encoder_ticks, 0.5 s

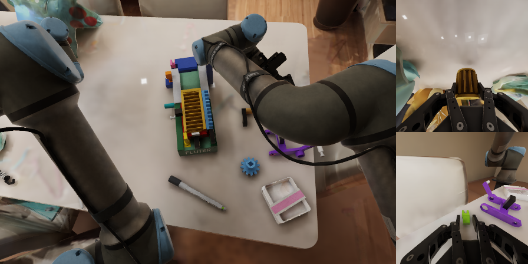R joints -57 -153 -46 -134 71 -189, 594 -175 28, -56 -73 -40, -80 60 1, 35. L joints -52 -133 -90 -20 129 129, 583 790 78, -11 70 -71, -99 -16 0, 57. Camera 84 12 758, 45 15 -88, 16 -98 -8
1403,307,1522,524,2860,-105,35,1452,540,1029,1817,3519,3512,57

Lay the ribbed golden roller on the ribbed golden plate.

1406,295,1552,505,2863,-104,35,1452,540,1029,1817,3519,3512,17
